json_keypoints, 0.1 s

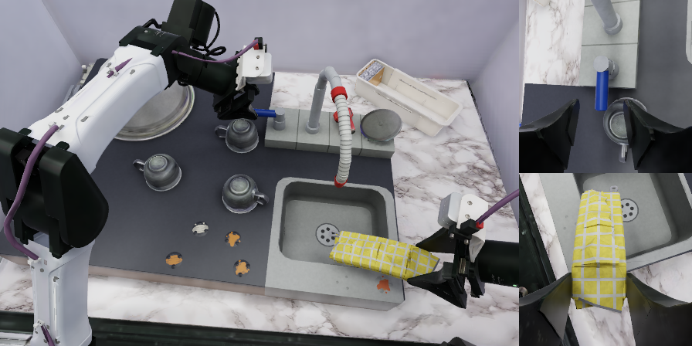R 162 -251 169, 32 74 -58, 92 -40 0, 57. L 478 21 197, 14 -81 -57, -96 3 -27, 48. Camera 3 1 695, 52 1 -85, 1 -100 0
{"right": {"points": [123.1, -340.3, 239.1, 126.3, -235.6, 168.9, 197.3, -266.3, 169.0]}, "left": {"points": [461.5, 118.7, 265.8, 445.5, 22.4, 188.3, 510.5, 20.6, 206.5]}}

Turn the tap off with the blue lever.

{"right": {"points": [113.9, -341.9, 224.4, 129.4, -244.3, 153.9, 163.6, -256.7, 153.7]}, "left": {"points": [461.8, 118.7, 265.5, 445.4, 22.4, 187.9, 511.1, 20.6, 206.3]}}
